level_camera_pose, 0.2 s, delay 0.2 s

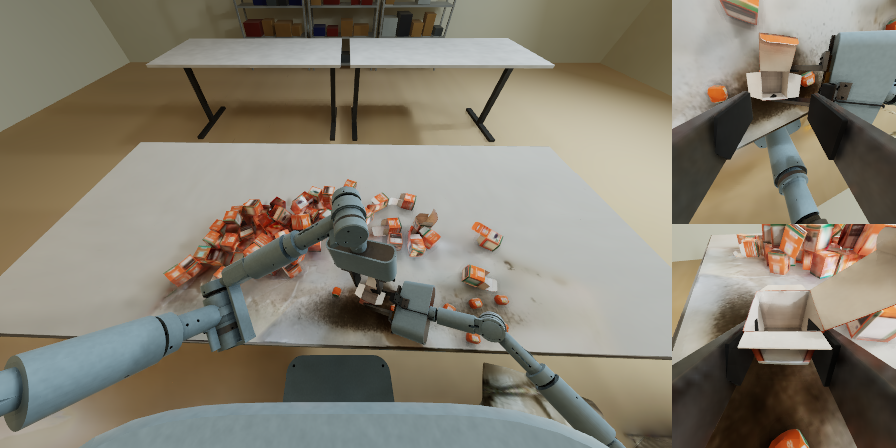R 108 675 214, -80 46 38, 43 0 90, 48. L 86 563 216, 23 97 -11, 88 -26 -41, 58. Base. Camera 717, -1 80 60, 100 1 0
R527669303420546538543500590048 L522641304523597489588474459058 B500500500

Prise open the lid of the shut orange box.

R528673303420546538543500590070 L522639304524596489587474459058
